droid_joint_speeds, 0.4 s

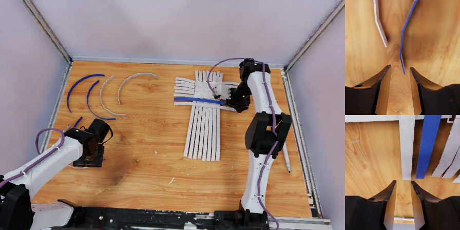R joints -3 143 130 -81 -8 -87, 461 -340 35, -8 14 -99, 99 -11 -9, 22. L joints -18 87 47 -57 -19 -112, 212 260 33, -2 34 -94, 100 6 0, 29. Camera 49 -48 855, 41 1 -91, 2 -100 0

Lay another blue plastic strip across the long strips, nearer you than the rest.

[0.00, 0.00, 0.01, -0.01, 0.00, 0.00, 0.75, 0.00, 0.00, -0.01, 0.02, 0.00, 0.00, 0.66]
